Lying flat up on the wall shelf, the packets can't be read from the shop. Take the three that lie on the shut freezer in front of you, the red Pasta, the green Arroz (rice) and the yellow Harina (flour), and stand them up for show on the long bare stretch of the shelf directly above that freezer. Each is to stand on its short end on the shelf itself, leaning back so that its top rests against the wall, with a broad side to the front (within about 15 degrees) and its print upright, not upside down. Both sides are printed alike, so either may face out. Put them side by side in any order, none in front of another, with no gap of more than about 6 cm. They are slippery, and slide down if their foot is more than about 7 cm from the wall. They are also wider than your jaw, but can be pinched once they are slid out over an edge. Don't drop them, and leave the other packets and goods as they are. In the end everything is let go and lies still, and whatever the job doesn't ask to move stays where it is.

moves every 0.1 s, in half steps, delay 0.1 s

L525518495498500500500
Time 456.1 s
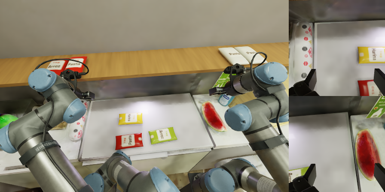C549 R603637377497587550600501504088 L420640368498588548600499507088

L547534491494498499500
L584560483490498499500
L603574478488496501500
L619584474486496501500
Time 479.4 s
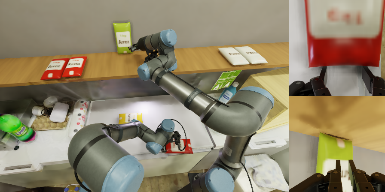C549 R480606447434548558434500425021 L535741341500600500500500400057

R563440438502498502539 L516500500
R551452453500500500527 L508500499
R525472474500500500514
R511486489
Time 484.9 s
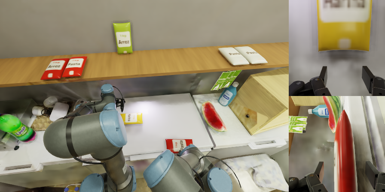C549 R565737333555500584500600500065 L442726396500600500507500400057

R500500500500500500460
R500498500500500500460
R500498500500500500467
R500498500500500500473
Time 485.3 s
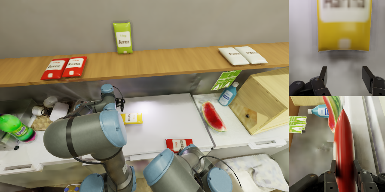C549 R566737333555500584500600500028 L442726396500600500507500400057

R502498500500500500473
R502498500500500500473
R498484504
R491472507
R487464509
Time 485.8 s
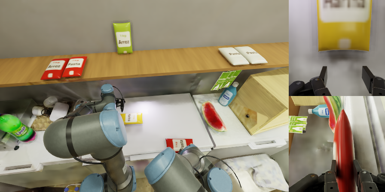C549 R566735334555500584500600500027 L442726396500600500507500400057

R487466509
R491478505
R496492504
hold
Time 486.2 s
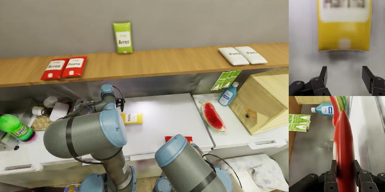C549 R564730335555500584500600500027 L442726396500600500507500400057

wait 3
R493484507495500506490 L500514500
R484466516493498511490 L500528500
R470438533484498520490 L500550500
R461424542477496526490 L500560498
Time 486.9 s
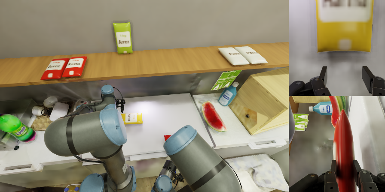C549 R562726337554506584495600496027 L442729396500600500507500400057

R450402551469498531490 L504564498
R442392552467496531490 L510558499
R438376552465500529490 L516536502
R439370548465500529490 L522518500
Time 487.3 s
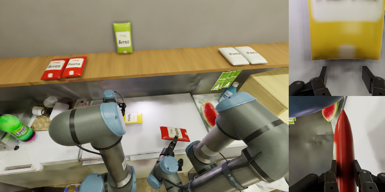C549 R552709346549531581478595477027 L443740396500600500507500400057

R447362543465504529490 L514504501
R455360542467504529490 L508502503
R464356540467506529490
R468356541467506531490
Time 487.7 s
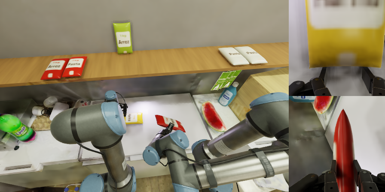C549 R543684354543556571461582458027 L445741396500600500507500400057

R472354541464506535490
R476354540466504537490
R478352542468502541490
R478352540469502543490
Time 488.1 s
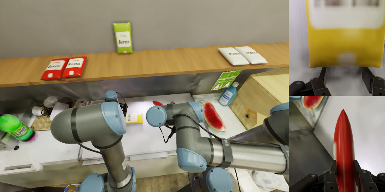C549 R538657362530578554444561444027 L445741396500600500507500400057

R475352544473498547490
R473354544477496548490
R471354547483492550490
R471354551485490551490
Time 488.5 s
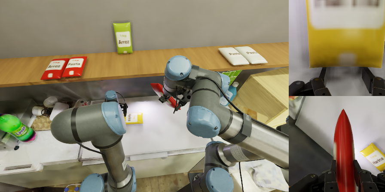C549 R533630369504592540431531435027 L446741396500600500507500400057

R468356557489486551490
R468358561491484551490
R467362571497482552490
R468368581499480550490
